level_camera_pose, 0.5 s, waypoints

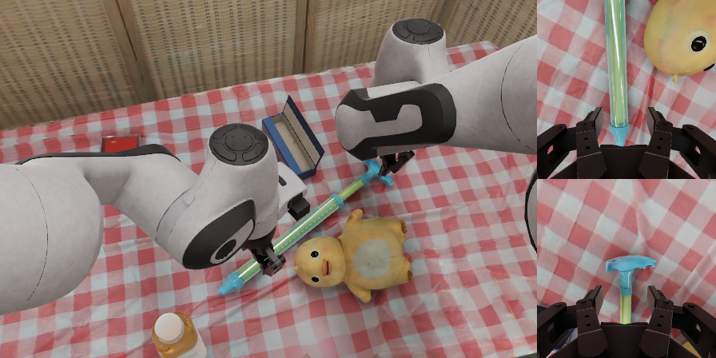R 205 789 511, 0 100 0, 65 0 -76, 51. L -21 783 310, 4 100 -3, 62 -4 -78, 50. Camera 867, 0 86 51, 100 0 0
R551697378500600500565500424051 L495696327504600497562496422050

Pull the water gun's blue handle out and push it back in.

R551697378500600500564500424051 L495697330500600500564500424050
